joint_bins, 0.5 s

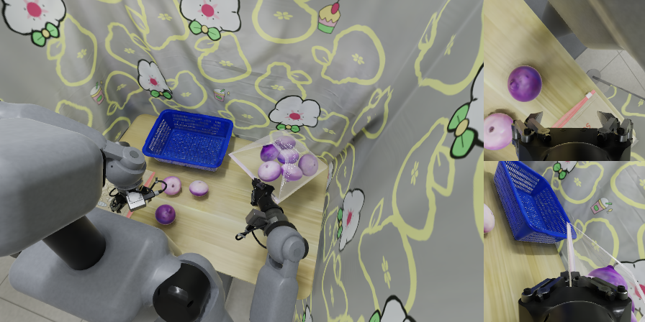R joints -93 54 73 136 0 -3 -56, 397 -246 181, 78 50 -38, 58 -34 74, 2. L joints 80 78 -80 -136 -72 25 56, 175 117 147, -8 27 -96, -73 64 24, 87. Camera -10 -332 942, 51 16 -85, 31 -95 0

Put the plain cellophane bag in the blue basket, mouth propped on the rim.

144 109 100 131 134 121 128 0 128 128 128 128 128 128 128 255
